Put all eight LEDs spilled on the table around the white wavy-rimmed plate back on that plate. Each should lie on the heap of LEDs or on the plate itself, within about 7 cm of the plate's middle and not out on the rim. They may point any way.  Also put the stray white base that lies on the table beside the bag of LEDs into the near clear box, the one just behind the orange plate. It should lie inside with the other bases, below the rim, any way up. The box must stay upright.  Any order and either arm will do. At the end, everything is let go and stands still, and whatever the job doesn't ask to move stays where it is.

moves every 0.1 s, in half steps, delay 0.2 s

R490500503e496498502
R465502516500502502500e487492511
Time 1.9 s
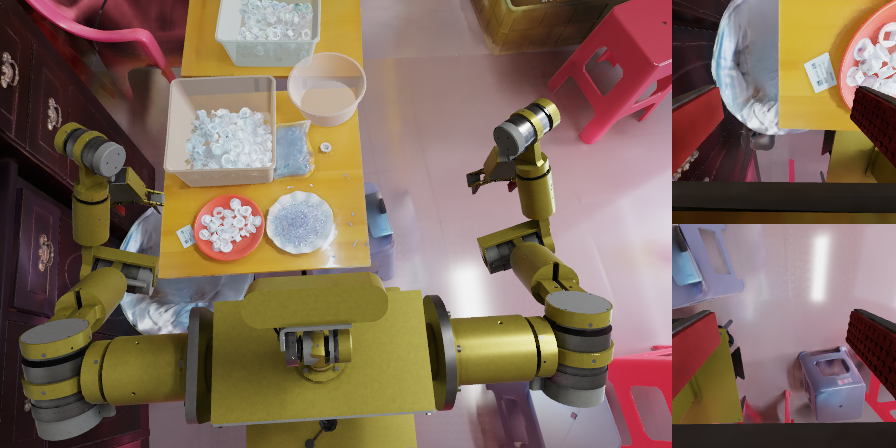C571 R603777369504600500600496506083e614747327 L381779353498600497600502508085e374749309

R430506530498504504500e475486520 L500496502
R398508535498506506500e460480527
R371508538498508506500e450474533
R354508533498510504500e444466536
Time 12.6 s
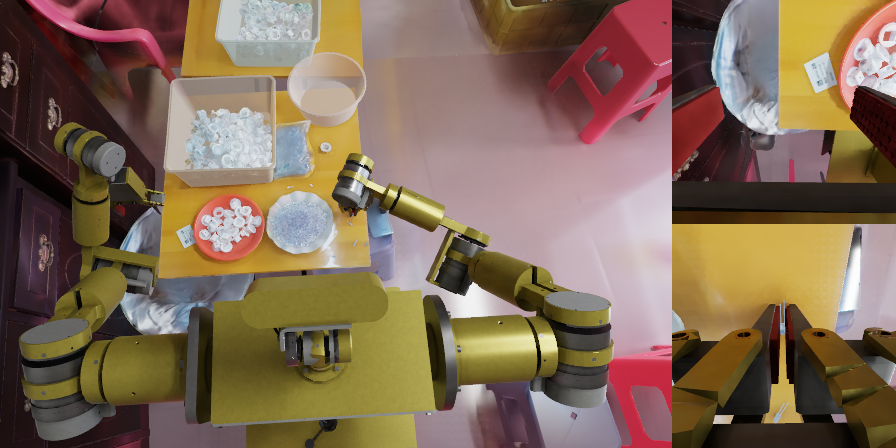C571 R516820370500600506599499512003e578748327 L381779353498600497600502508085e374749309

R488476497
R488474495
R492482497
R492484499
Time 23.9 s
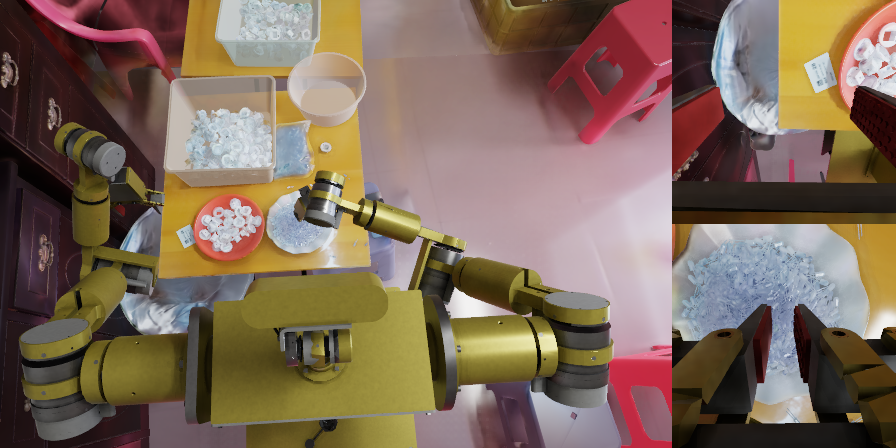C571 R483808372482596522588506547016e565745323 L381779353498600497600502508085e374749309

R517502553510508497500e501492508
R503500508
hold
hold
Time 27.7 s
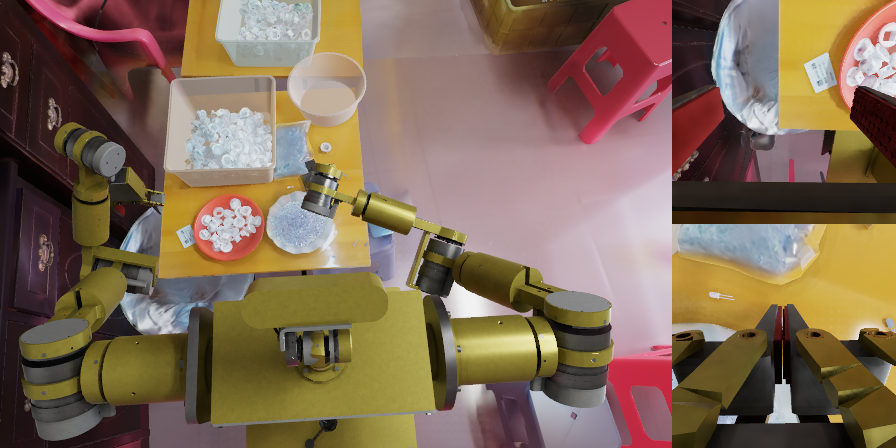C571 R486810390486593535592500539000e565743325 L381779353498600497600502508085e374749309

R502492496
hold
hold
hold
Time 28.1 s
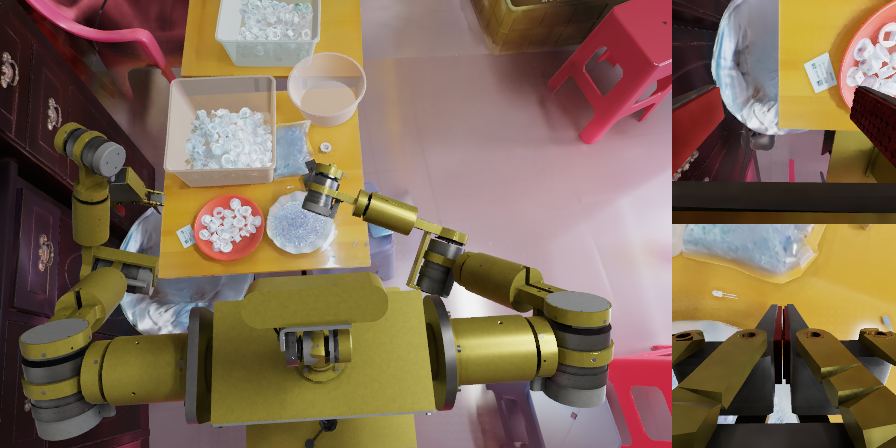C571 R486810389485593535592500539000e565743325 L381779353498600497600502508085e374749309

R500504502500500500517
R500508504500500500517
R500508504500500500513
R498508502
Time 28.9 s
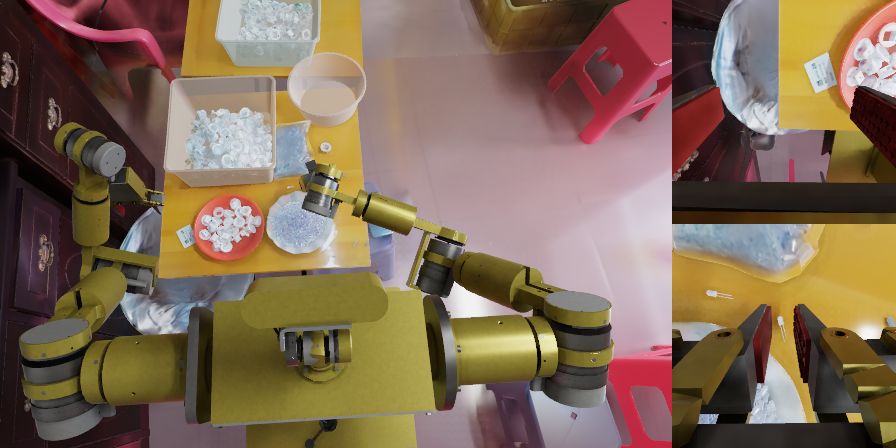C571 R486812390486593535592500539016e565743325 L381779353498600497600502508085e374749309

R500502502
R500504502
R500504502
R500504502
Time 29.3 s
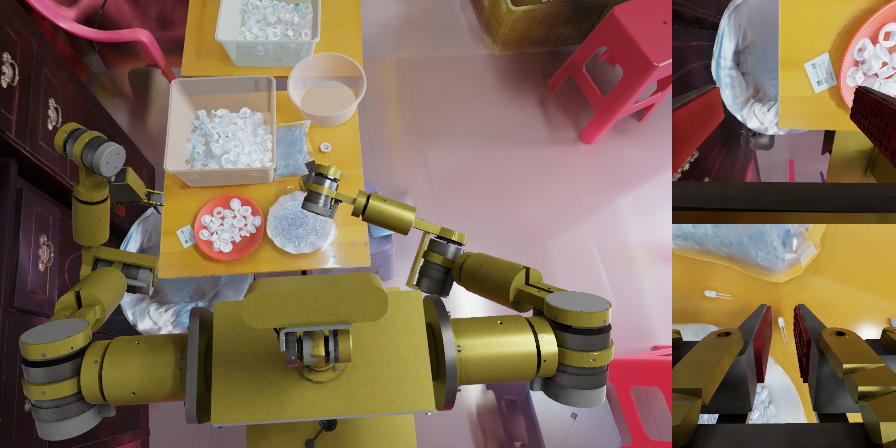C571 R486814390486593535592500539016e565743325 L381779353498600497600502508085e374749309

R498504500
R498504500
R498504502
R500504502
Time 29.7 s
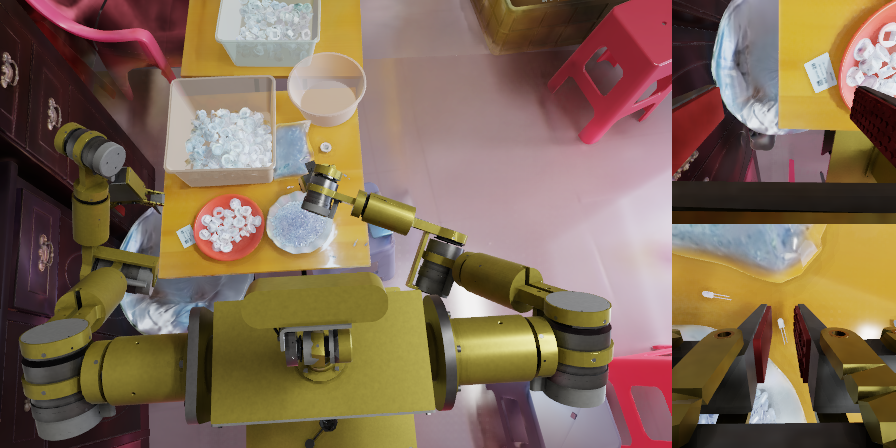C571 R486814391486593535592500539016e565743325 L381779353498600497600502508085e374749309

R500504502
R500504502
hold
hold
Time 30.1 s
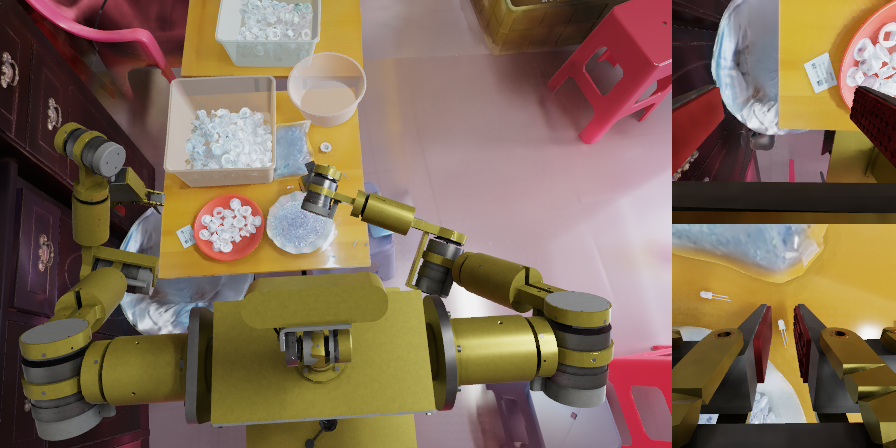C571 R486815391486593535592500539016e564743325 L381779353498600497600502508085e374749309

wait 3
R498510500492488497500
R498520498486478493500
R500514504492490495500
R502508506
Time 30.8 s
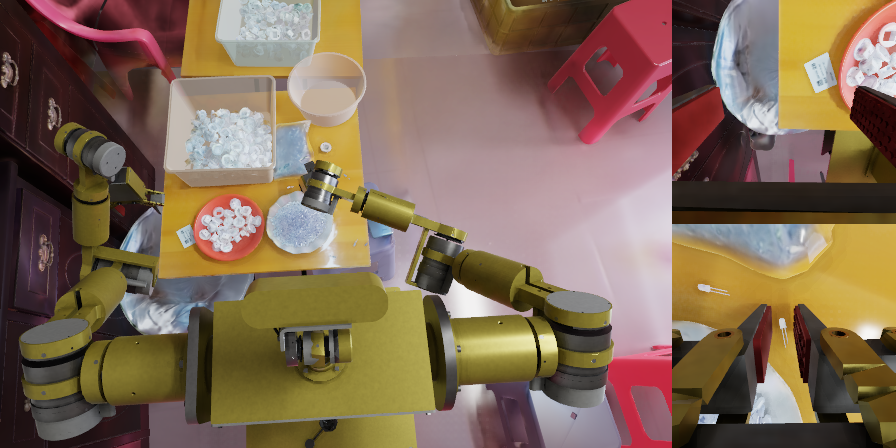C571 R485818390485595528588500547016e564740327 L381779353498600497600502508085e374749309

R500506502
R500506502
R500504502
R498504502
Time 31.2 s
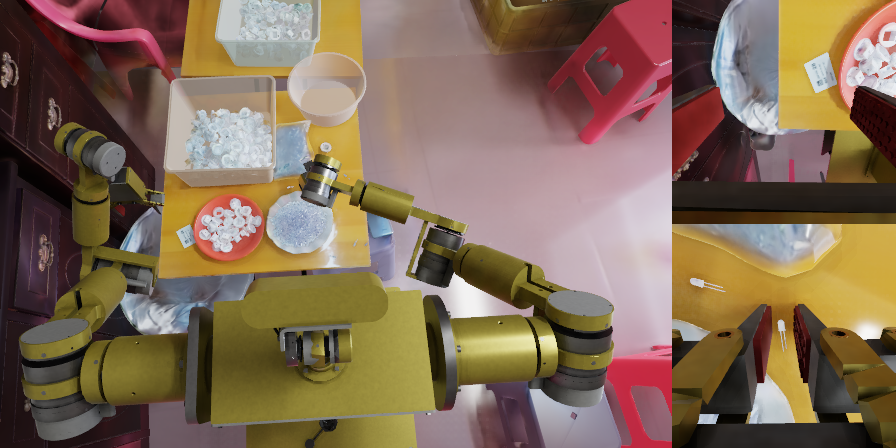C571 R485820391485595528588500548016e564737329 L381779353498600497600502508085e374749309

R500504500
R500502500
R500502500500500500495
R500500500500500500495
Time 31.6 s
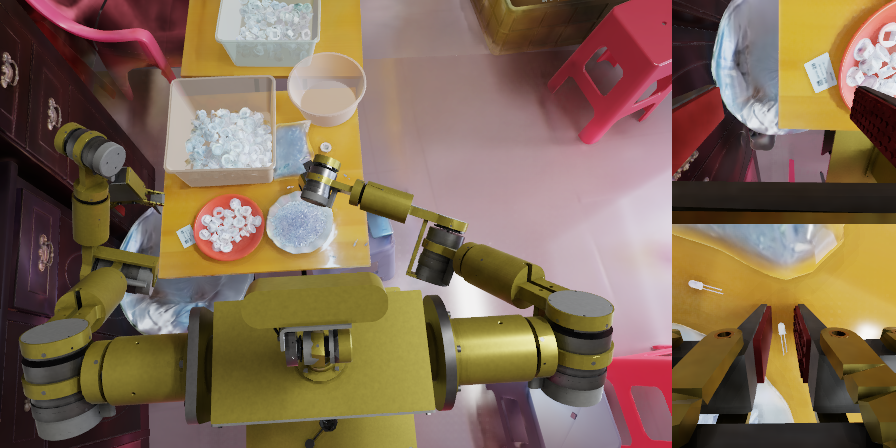C571 R485820392485595528588500548016e564736330 L381779353498600497600502508085e374749309

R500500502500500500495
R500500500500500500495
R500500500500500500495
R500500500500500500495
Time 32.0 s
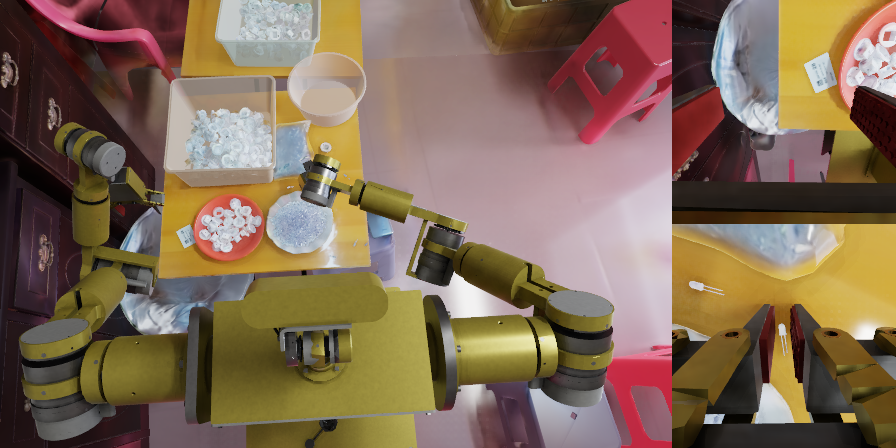C571 R485820392485595528588500548008e563736330 L381779353498600497600502508085e374749309

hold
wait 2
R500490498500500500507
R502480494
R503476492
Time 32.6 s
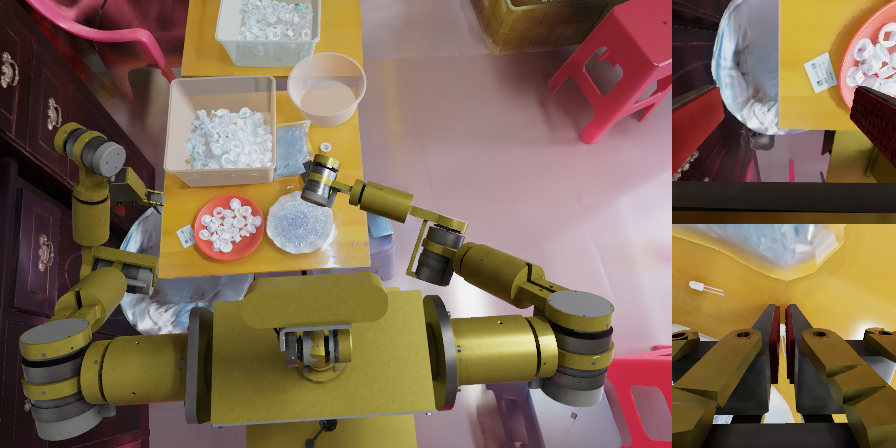C571 R485819391485595528588500548004e564737329 L381779353498600497600502508085e374749309

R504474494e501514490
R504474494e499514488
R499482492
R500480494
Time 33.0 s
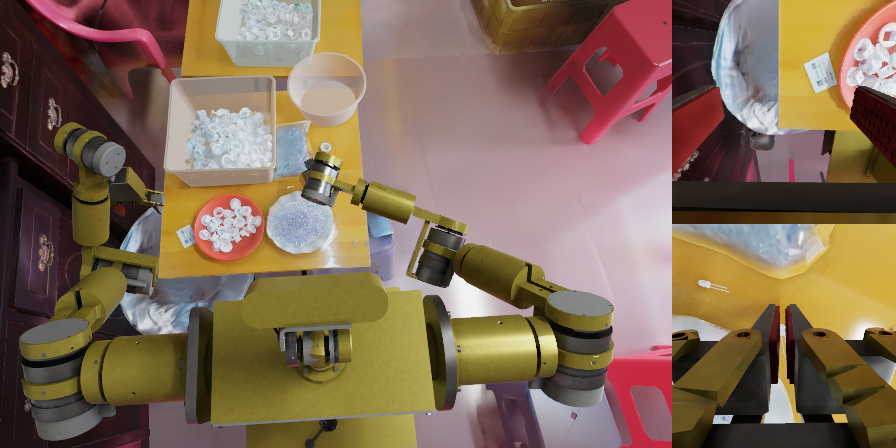C571 R486814390486595528588500547004e564738329 L381779353498600497600502508085e374749309

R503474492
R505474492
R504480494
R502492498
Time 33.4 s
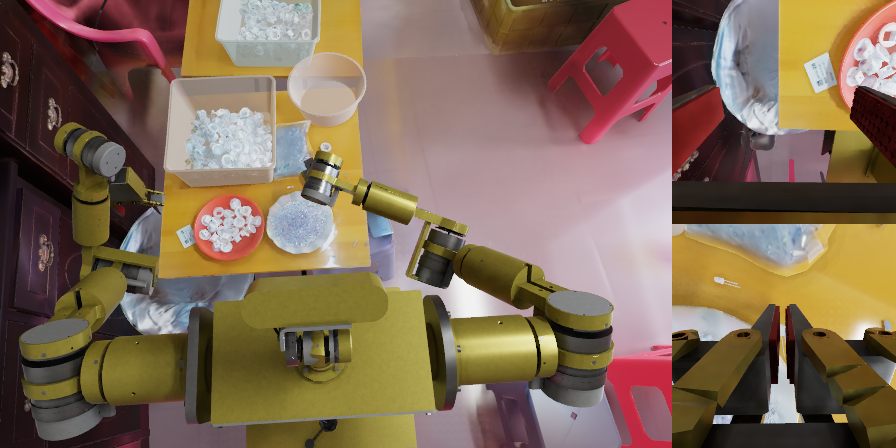C571 R487809388485595528588500548004e565738329 L381779353498600497600502508085e374749309

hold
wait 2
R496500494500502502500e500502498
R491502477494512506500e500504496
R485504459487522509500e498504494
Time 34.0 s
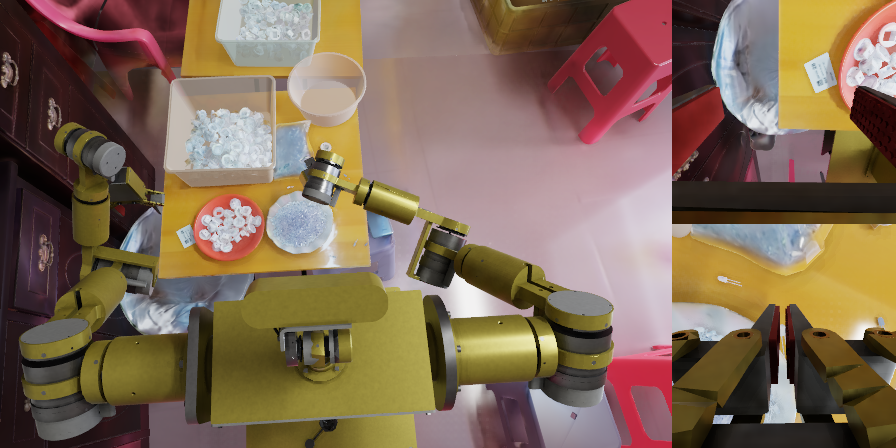C571 R486807388485595528588500547004e565739329 L381779353498600497600502508085e374749309

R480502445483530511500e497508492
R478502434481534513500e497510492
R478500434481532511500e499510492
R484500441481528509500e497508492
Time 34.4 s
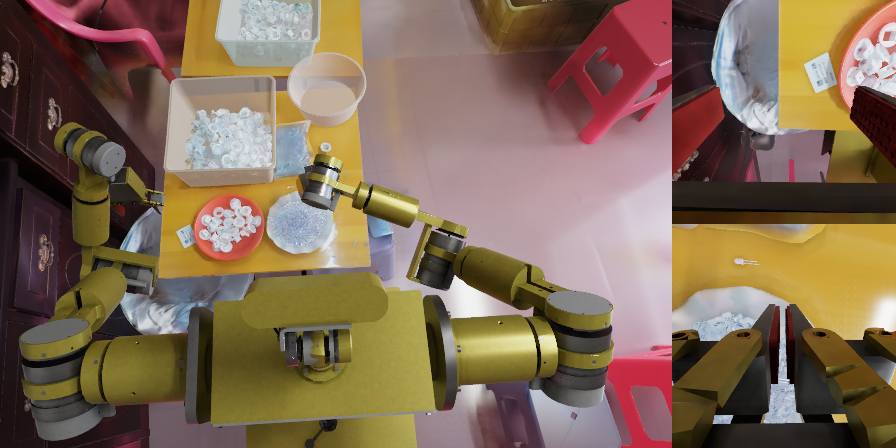C571 R482808376482596520596513525004e565740327 L381779353498600497600502508085e374749309

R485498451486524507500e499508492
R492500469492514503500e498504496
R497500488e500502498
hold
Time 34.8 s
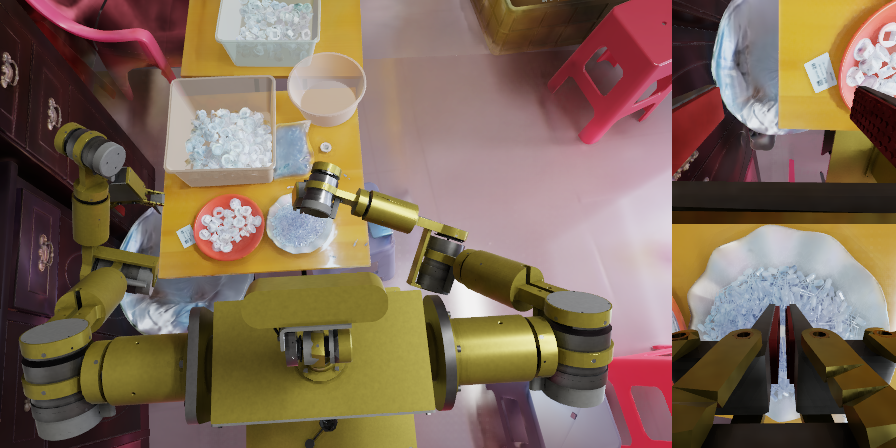C571 R480808366480597512598520506004e565741326 L381779353498600497600502508085e374749309

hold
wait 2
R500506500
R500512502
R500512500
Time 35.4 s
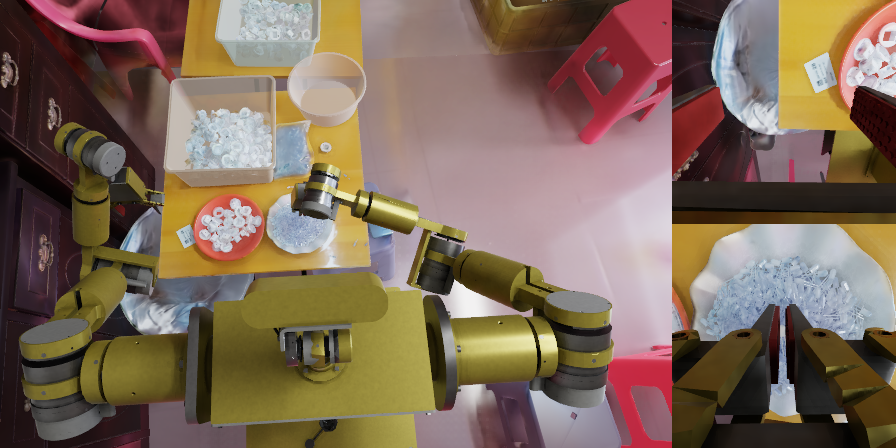C571 R480808365480597512598520506004e565742326 L381779353498600497600502508085e374749309

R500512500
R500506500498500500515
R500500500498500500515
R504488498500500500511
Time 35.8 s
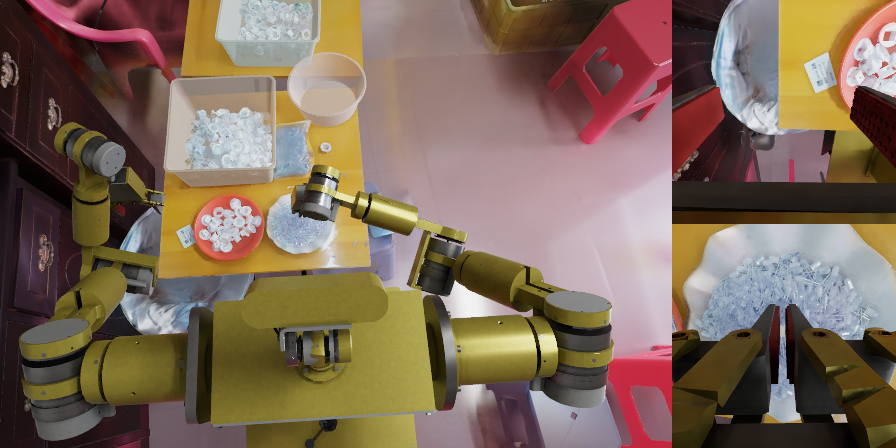C571 R480811365480597511598520505006e565742325 L381779353498600497600502508085e374749309

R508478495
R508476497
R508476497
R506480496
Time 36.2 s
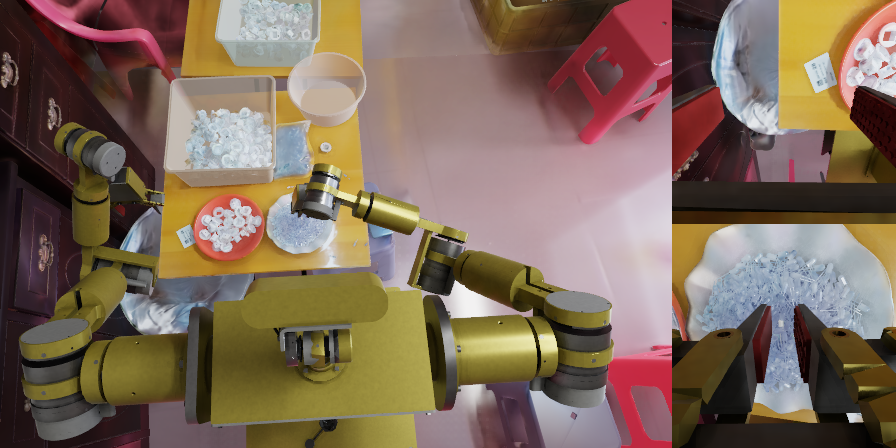C571 R481807364480597511598520505016e565742326 L381779353498600497600502508085e374749309

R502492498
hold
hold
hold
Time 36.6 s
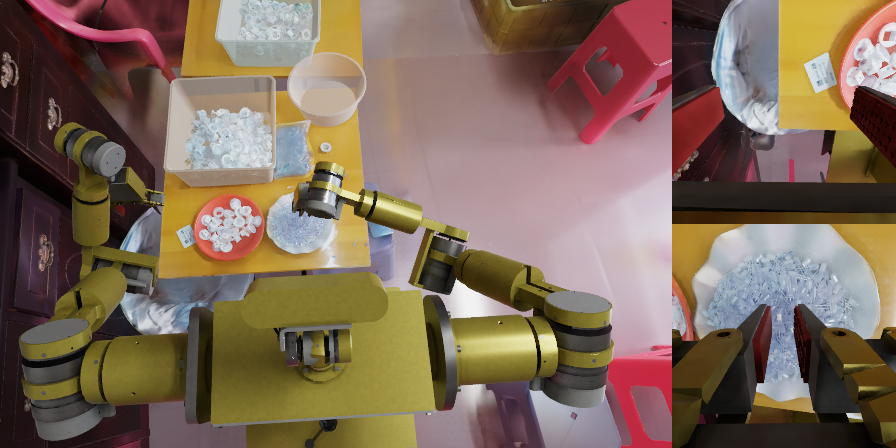C571 R482805364480597511598520505016e567744325 L381779353498600497600502508085e374749309

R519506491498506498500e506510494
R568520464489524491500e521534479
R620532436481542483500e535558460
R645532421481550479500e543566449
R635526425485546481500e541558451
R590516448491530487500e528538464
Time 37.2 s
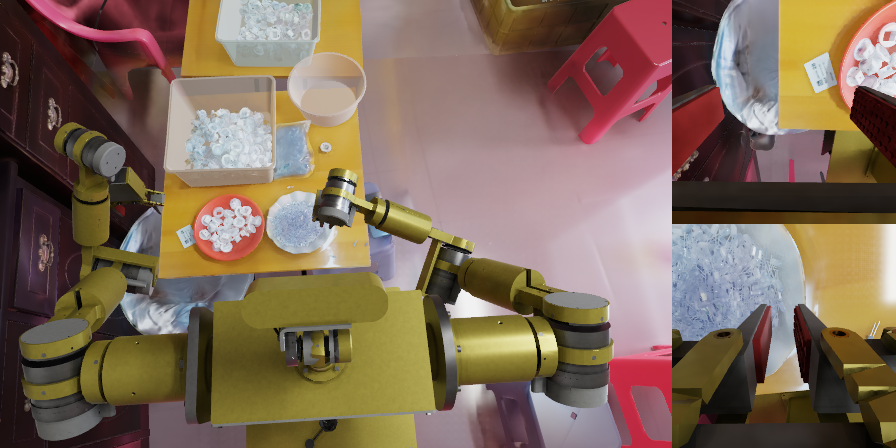C571 R505810352494600504597507475016e572751320 L381779353498600497600502508085e374749309

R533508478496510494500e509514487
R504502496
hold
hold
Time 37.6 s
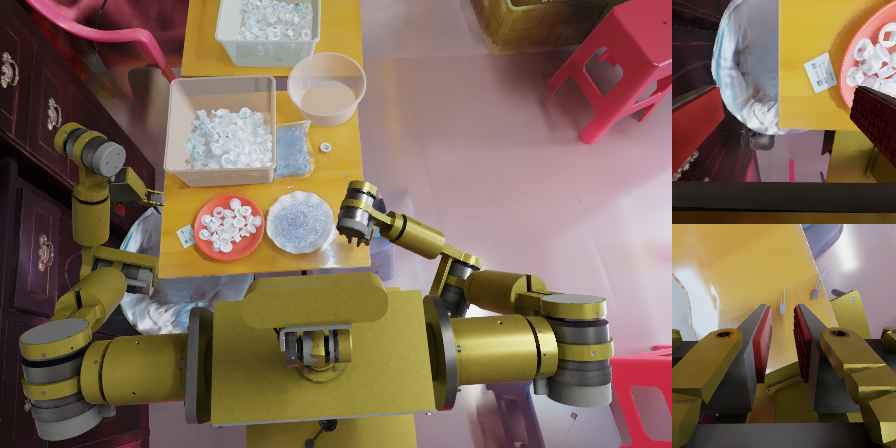C571 R517812345501600500593500462016e576757314 L381779353498600497600502508085e374749309

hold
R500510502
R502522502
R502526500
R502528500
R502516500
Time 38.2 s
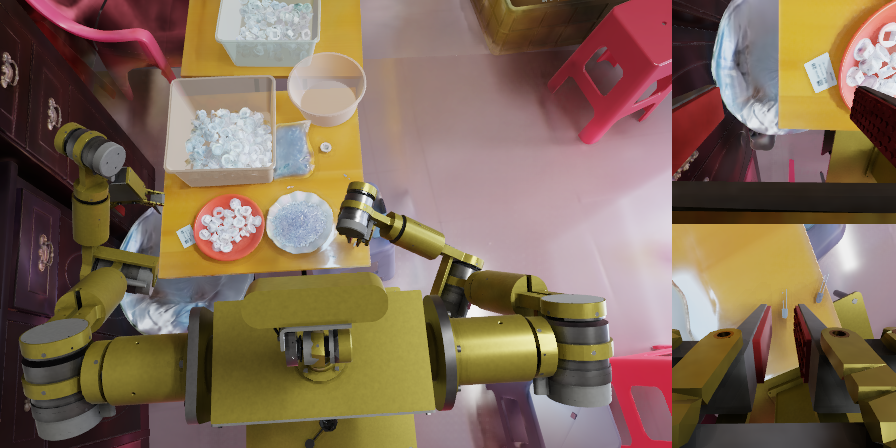C571 R517815346500600501592500462016e577758314 L381779353498600497600502508085e374749309

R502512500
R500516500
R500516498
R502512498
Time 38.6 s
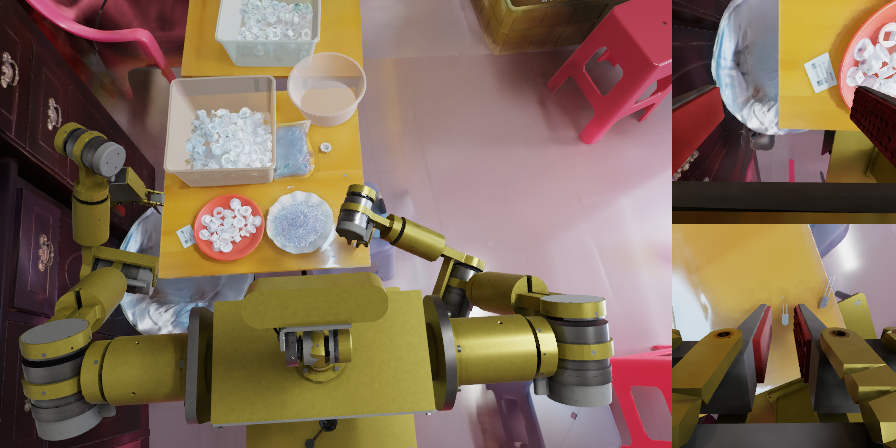C571 R517819346500600501592500462016e578759313 L381779353498600497600502508085e374749309

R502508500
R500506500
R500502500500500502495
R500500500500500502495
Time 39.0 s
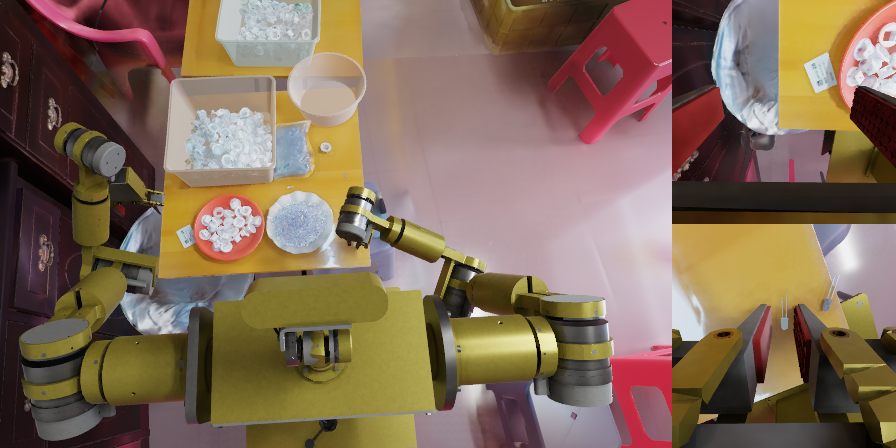C571 R517821346500600501592500462016e579759313 L381779353498600497600502508085e374749309

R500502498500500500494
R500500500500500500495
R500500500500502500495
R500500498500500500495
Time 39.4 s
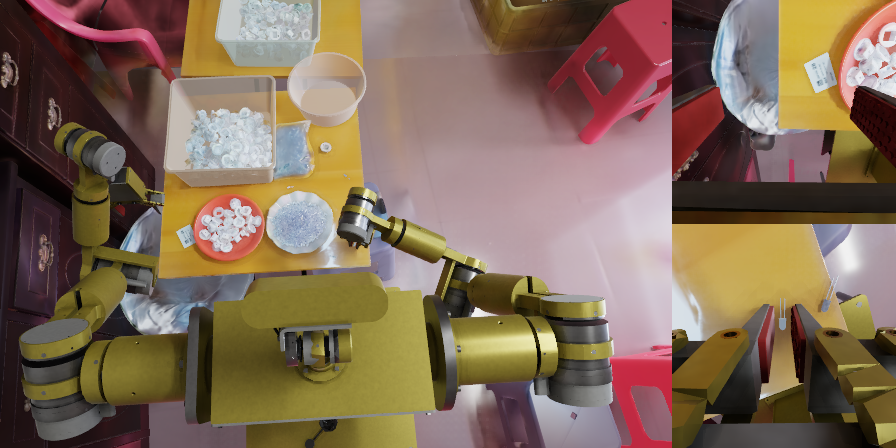C571 R517821346500600501593500463008e579759312 L381779353498600497600502508085e374749309

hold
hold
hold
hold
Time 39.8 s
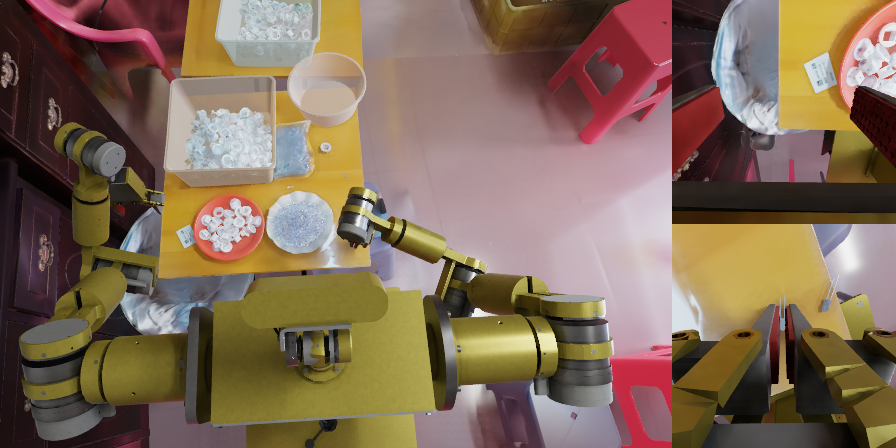C571 R517821346500600501593500462003e579759313 L381779353498600497600502508085e374749309

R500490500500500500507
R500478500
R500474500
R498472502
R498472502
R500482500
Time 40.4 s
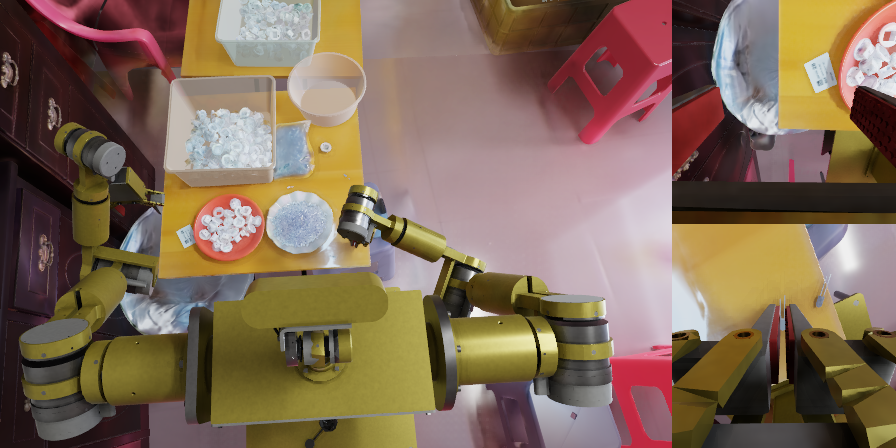C571 R517816346500600501593500462003e578759313 L381779353498600497600502508085e374749309

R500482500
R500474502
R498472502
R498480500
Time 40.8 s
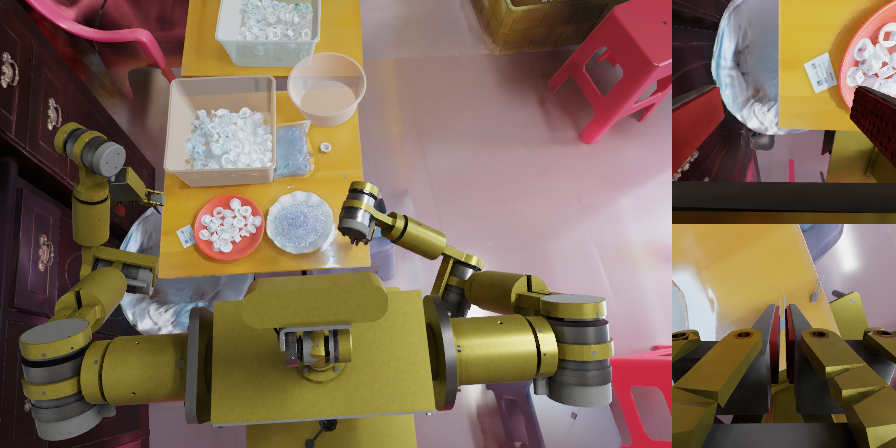C571 R517811346500600501593500462003e577757314 L381779353498600497600502508085e374749309

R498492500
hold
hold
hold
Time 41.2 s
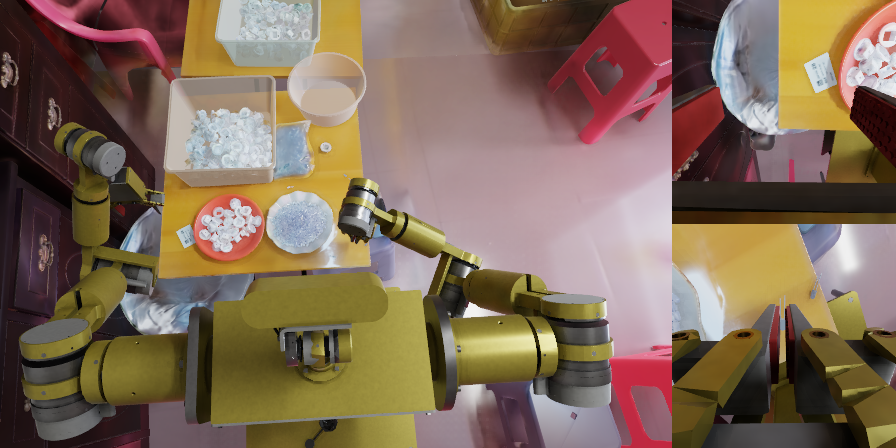C571 R517809346500600501593500462003e575755316 L381779353498600497600502508085e374749309

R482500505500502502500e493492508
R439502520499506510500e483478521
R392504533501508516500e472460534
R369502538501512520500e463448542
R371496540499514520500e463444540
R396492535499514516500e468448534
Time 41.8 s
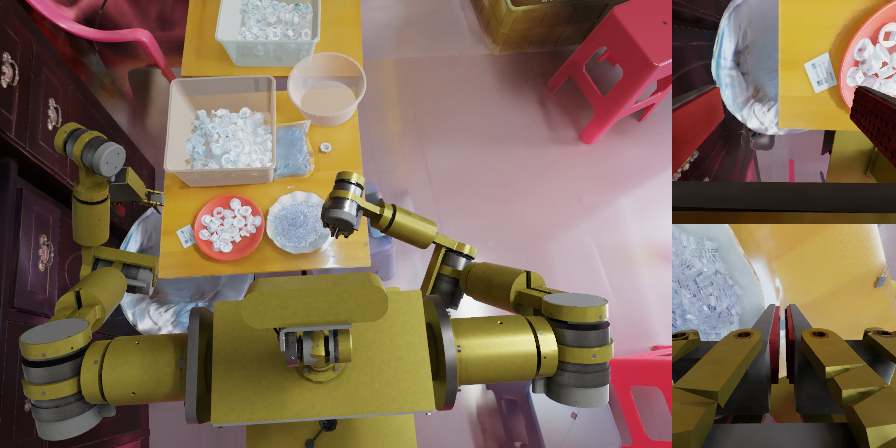C571 R496809352488599501589511456003e570749321 L381779353498600497600502508085e374749309

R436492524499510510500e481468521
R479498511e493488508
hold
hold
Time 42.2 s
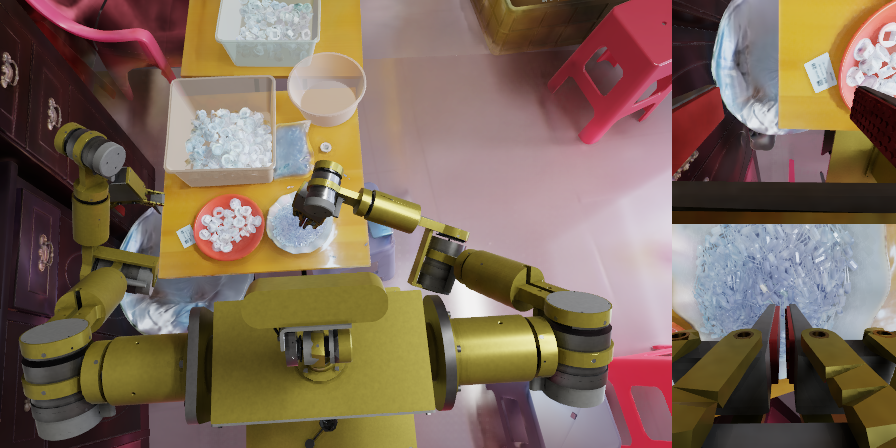C571 R480808357480598501584518449003e565742326 L381779353498600497600502508085e374749309

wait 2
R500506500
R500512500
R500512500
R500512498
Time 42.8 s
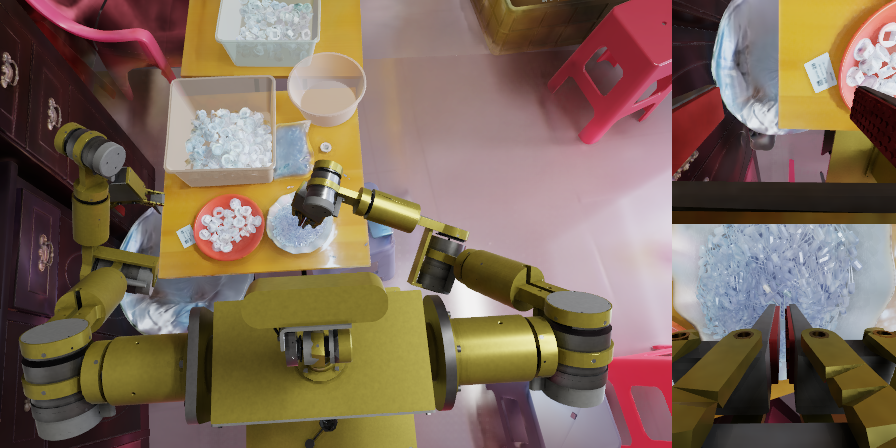C571 R480809357480598501584518449003e565742326 L381779353498600497600502508085e374749309

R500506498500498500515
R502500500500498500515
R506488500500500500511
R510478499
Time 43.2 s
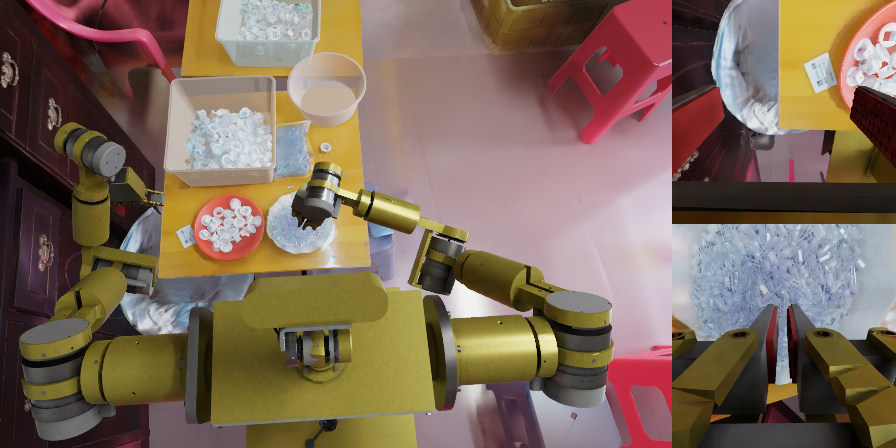C571 R480811357480598501584518449014e566742326 L381779353498600497600502508085e374749309

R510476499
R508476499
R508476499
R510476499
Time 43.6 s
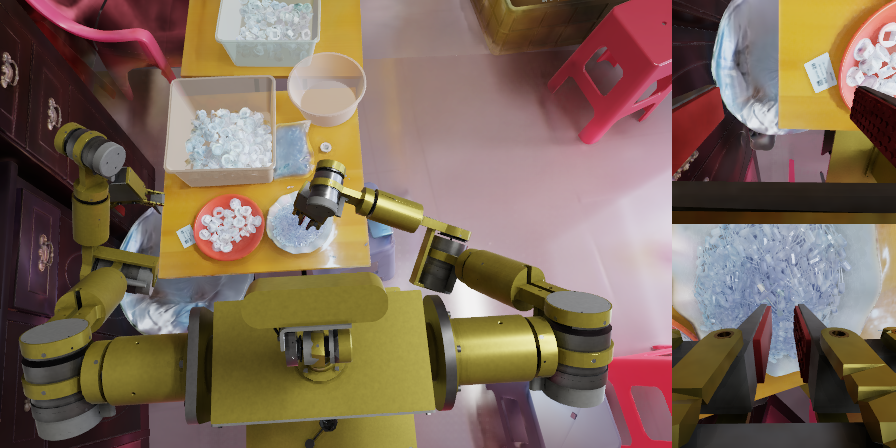C571 R482806356480598501585518450016e567742327 L381779353498600497600502508085e374749309

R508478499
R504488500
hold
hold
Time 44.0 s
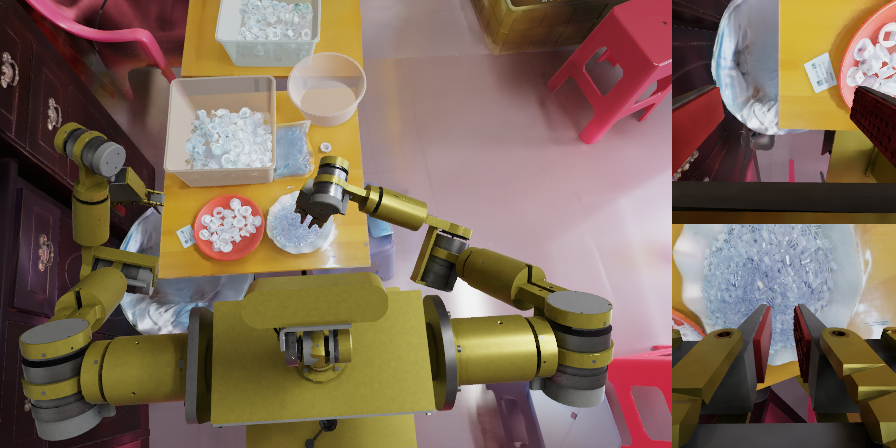C571 R484802356480598501585518450016e568742327 L381779353498600497600502508085e374749309

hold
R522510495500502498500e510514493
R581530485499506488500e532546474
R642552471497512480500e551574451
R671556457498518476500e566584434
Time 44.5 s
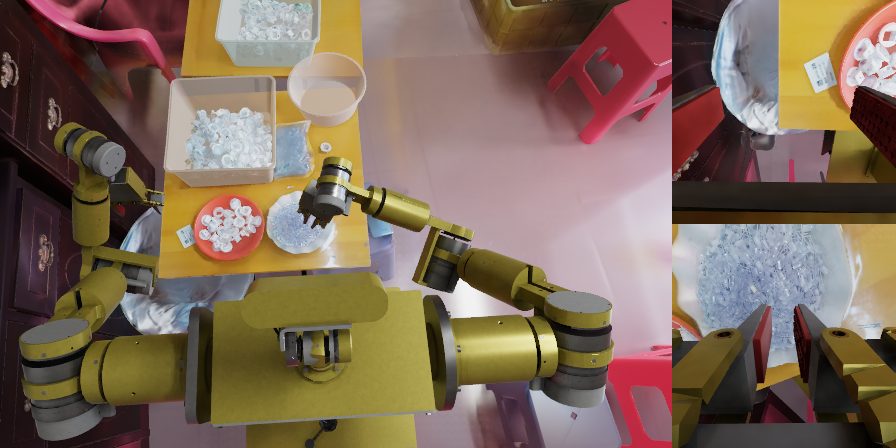C571 R492804355484599501584514448016e571746324 L381779353498600497600502508085e374749309

R664546450498518476500e560572434
R609528463497512486500e541544453
R541512485498506496500e517518481
R506504496
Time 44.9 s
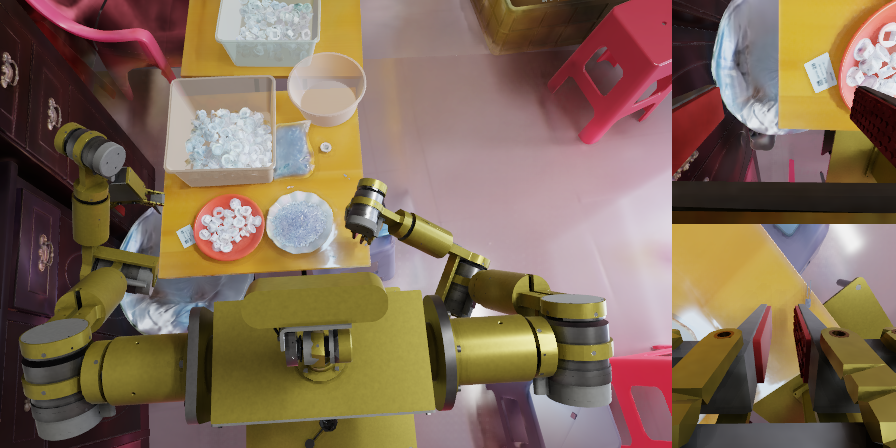C571 R525814346500600500579500439016e581759314 L381779353498600497600502508085e374749309

hold
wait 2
R500510500
R500522502
R500526500
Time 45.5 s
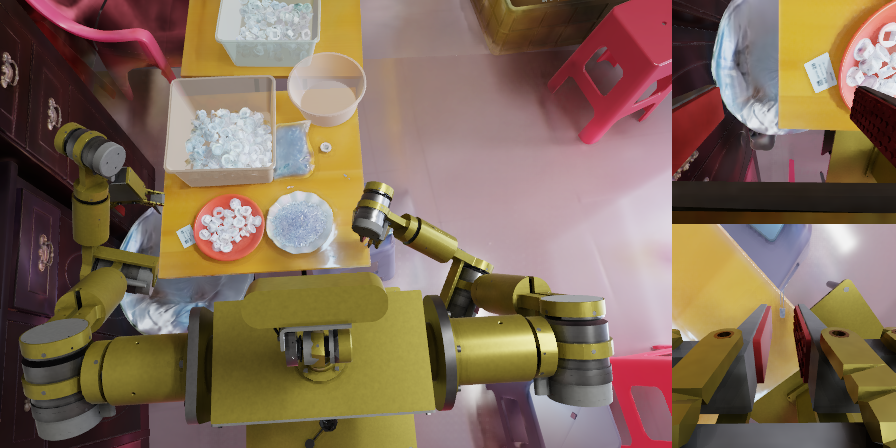C571 R525814346500600501578501438016e583761312 L381779353498600497600502508085e374749309

R500528498
R500516498
R502508500
R502508500
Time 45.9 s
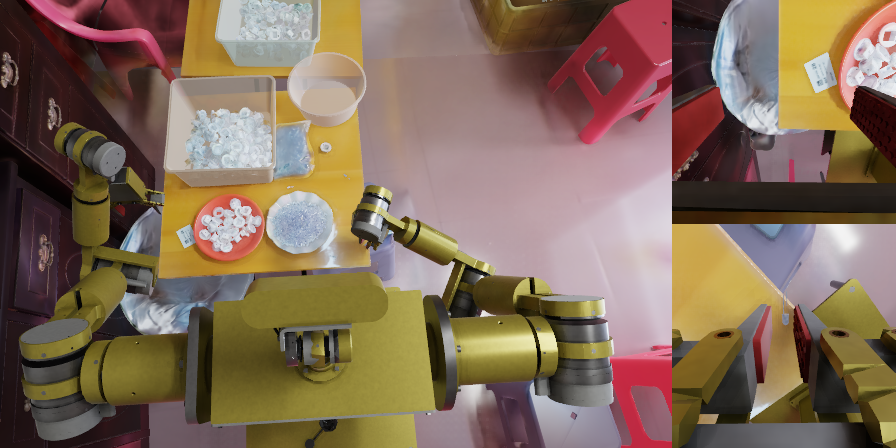C571 R525819346500600500578500437016e584762311 L381779353498600497600502508085e374749309

R502508500
R500506500
R500502500498500500495
R500500500498500500495
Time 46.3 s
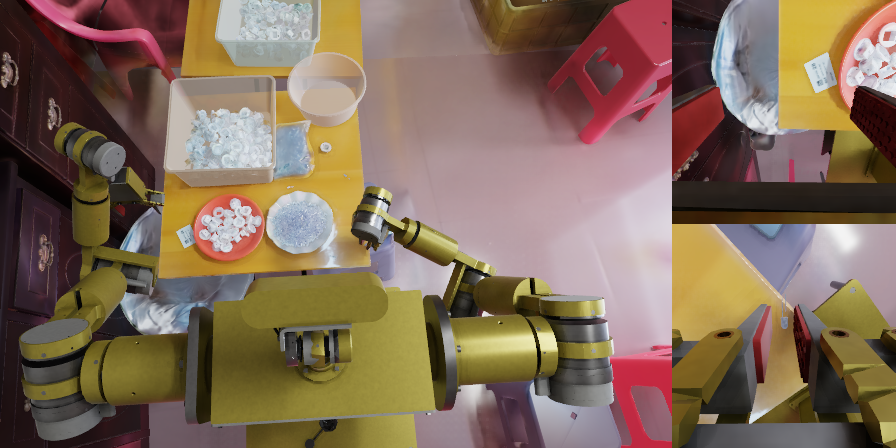C571 R525821346500600500578500437016e585762311 L381779353498600497600502508085e374749309

R500500500500498500495
R500500498500498500495
R500500500500500500495
R500500500500500500495
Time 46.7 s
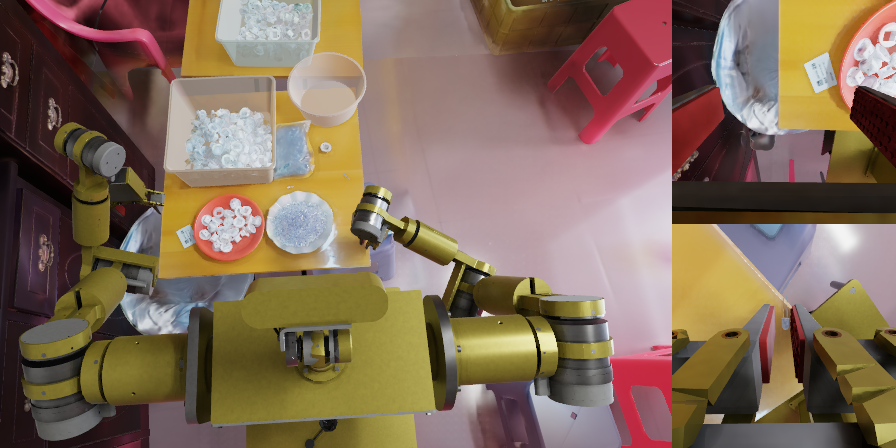C571 R525821346500600500578500437008e585762311 L381779353498600497600502508085e374749309

hold
hold
hold
R500490500500500500507
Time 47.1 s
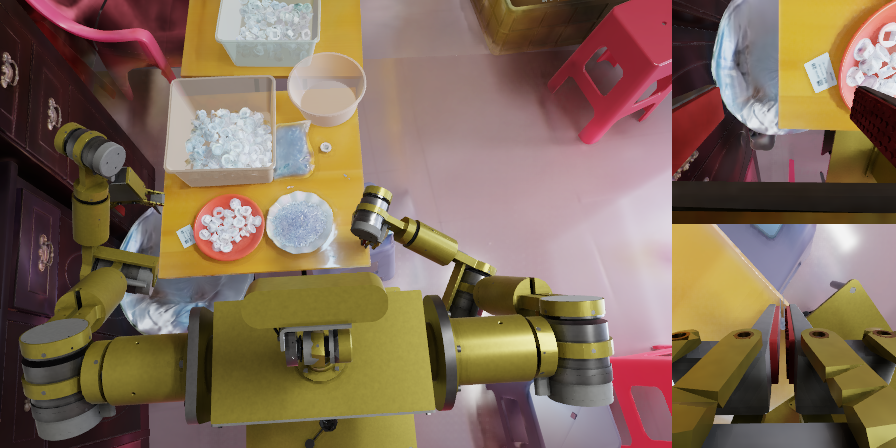C571 R525821346500600500578500437003e585762311 L381779353498600497600502508085e374749309

R500478500
R498474500
R498472502
R498472502
R498476500
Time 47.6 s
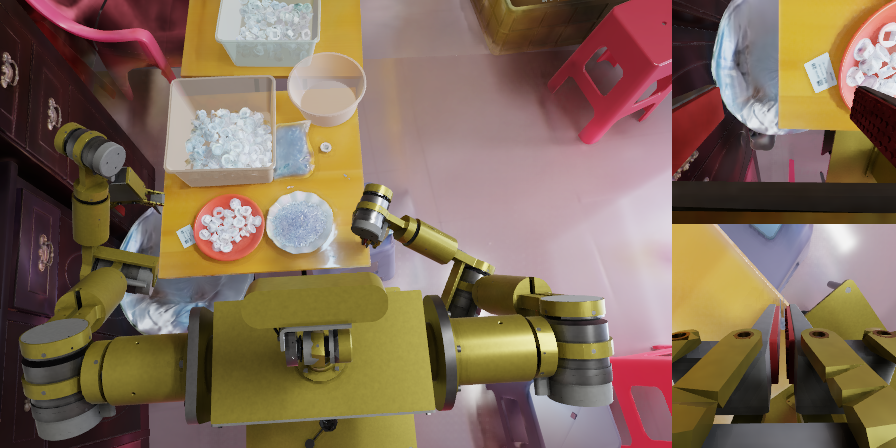C571 R525816346500600500579499438003e583761312 L381779353498600497600502508085e374749309

R498476500
R500472500
R500472502
R498476502
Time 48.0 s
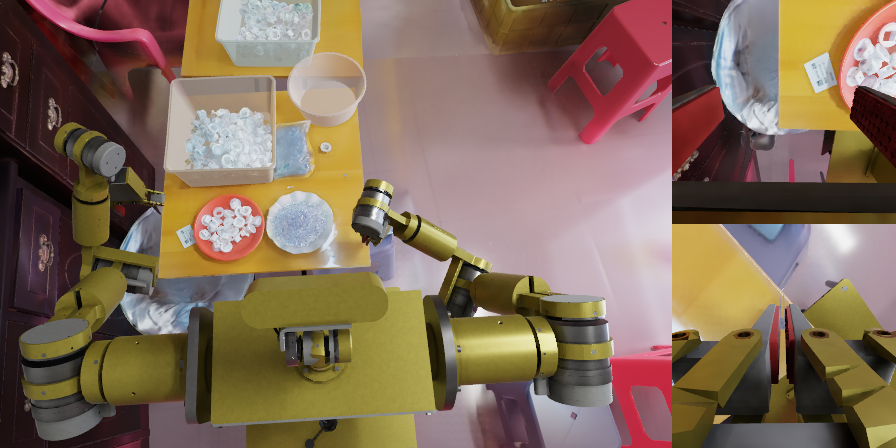C571 R525810346500600500579499438003e582759313 L381779353498600497600502508085e374749309

R498486502
R498496500
hold
hold
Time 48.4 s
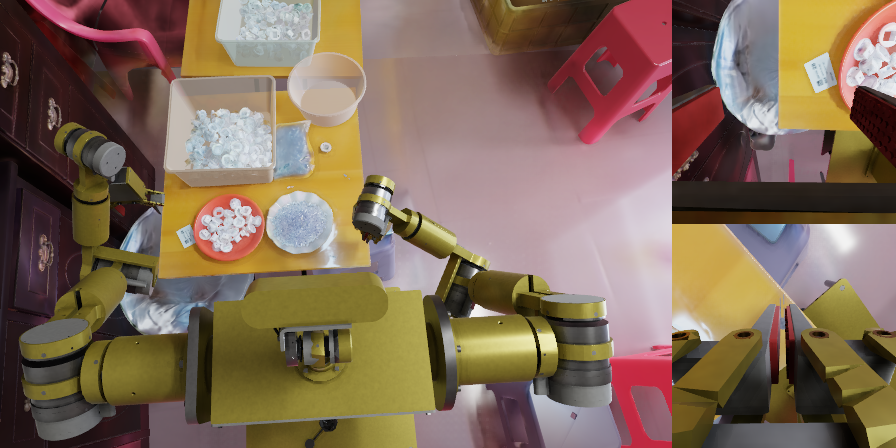C571 R525807346500600500579500438003e580758314 L381779353498600497600502508085e374749309

hold
R488502503500504502500e496496504
R455504511502514506500e485488511
R416504521501524510500e475476522
R388506525499532514500e464464532
R374504528497538518500e460458533
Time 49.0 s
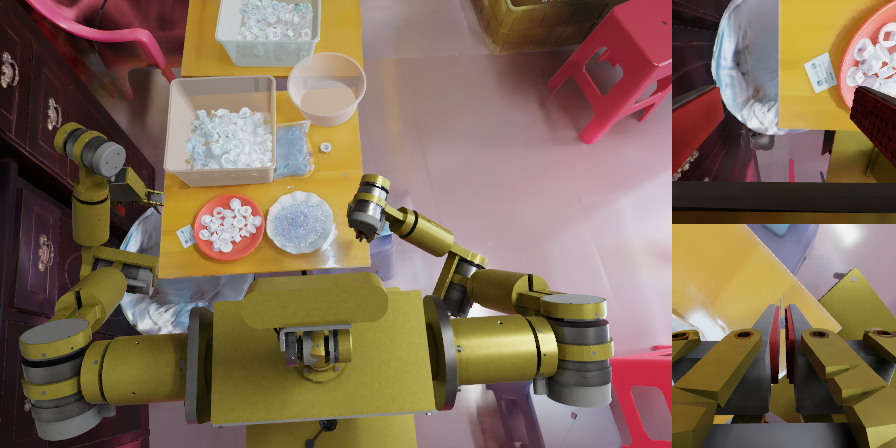C571 R515808348495600500571503429003e577755317 L381779353498600497600502508085e374749309

R374502526495542518500e458454531
R382500524493542516500e458452529
R398498523493538514500e464456526
R425496519495530512500e473466518
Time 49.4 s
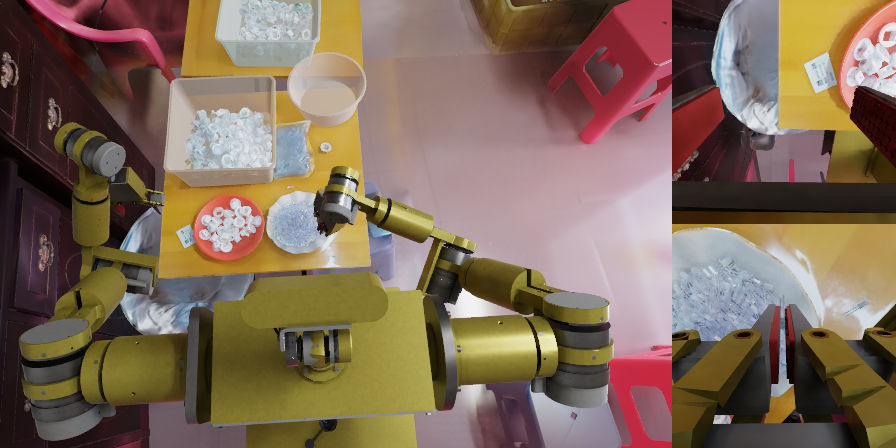C571 R487809354482598500543508410003e569747323 L381779353498600497600502508085e374749309

R457496511497516508500e485480509
R486498505e494492504
hold
hold
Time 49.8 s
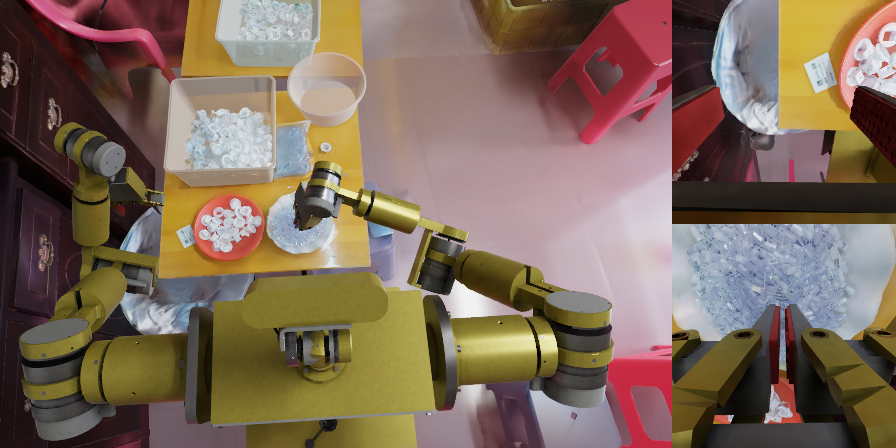C571 R476808357476597500529508405003e565742326 L381779353498600497600502508085e374749309

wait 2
R500506500
R500512500
R500514500
R500512498
